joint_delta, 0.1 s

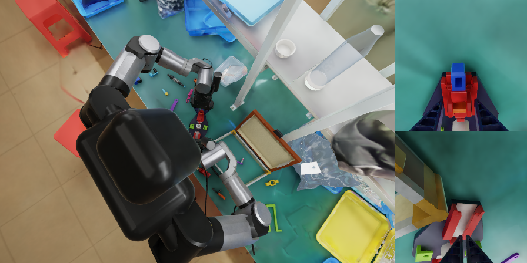R joints -49 -38 73 -117 -45 62 117, 222 40 53, 0 38 -93, -86 46 19, 6. L joints -64 52 -77 -84 90 65 3, 333 161 38, -14 -14 -98, 68 -73 1, 34. Camera 118 -109 1044, 13 19 -97, 81 -58 0

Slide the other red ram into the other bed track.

R500498499497500500501501 L496507502490502504495499
